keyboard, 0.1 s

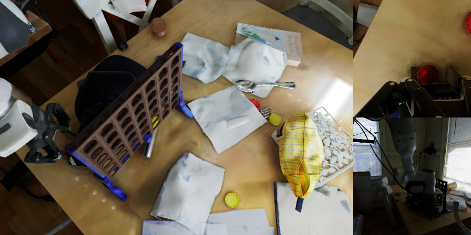R -267 534 192, 19 98 0, 13 -2 99, 49. Camera 548, 1 89 45, 100 -1 0

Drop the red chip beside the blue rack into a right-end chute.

> x40
